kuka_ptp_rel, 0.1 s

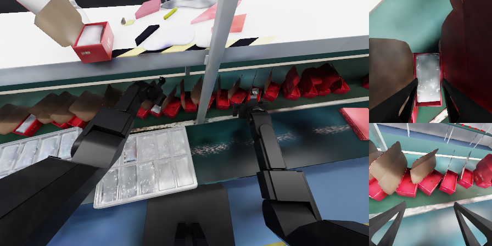R joints -6 9 0 -86 1 -1 34, 612 -287 136, 85 -13 -51, -5 -98 18, 99. L joints 37 -11 -20 47 16 -25 -56, 688 167 75, 35 -22 -91, -54 -84 0, 51. Torso joints 40. Base. Camera 218 25 639, 50 0 -87, 0 -100 0

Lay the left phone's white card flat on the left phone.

L: PTP_REL {A1 -2.62, A2 -1.42, A3 1.01, A4 4.25, A5 0.99, A6 0.05, A7 -1.90}
L: GRIP(50.3)
SET_base({forward 0.0, left 0.0, turn_left -0.15})
